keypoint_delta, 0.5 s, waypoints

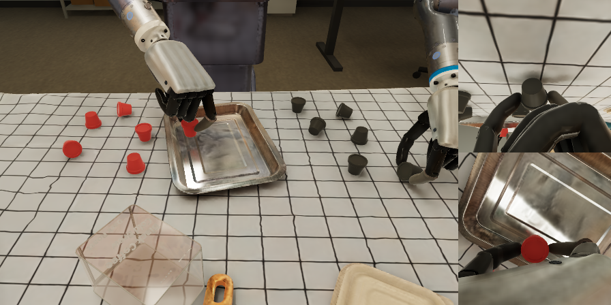R -68 318 484, 10 99 9, 68 0 -73, 29, tips 1 96 117, -10 124 143, -23 81 103, -33 82 79, -50 83 72. L 289 344 394, -68 73 -3, 5 0 -100, 30, tips 16 93 118, 37 118 140, 35 78 87, 45 82 71, 57 85 57. Camera 362, 0 62 79, 100 -1 0

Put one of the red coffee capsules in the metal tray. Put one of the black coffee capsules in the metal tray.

R501520503493499507507499493t500500500 L486475501531524486531524516t501498503i500504501
